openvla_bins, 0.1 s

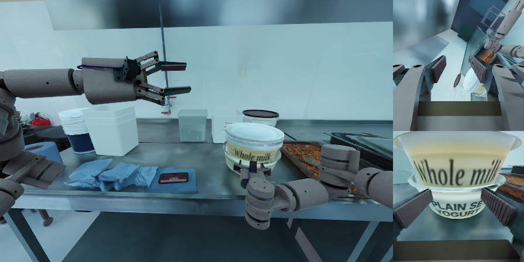R 258 152 636, 33 -19 93, 95 8 -32, 81. L -30 -123 311, 95 -14 27, 18 98 -12, 50. Base. Head 0 19. Camera 452, -1 -94 -33

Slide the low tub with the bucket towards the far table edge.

127 129 125 127 127 128 255 128 128 128 128 128 128 157 134 125 128 128 128
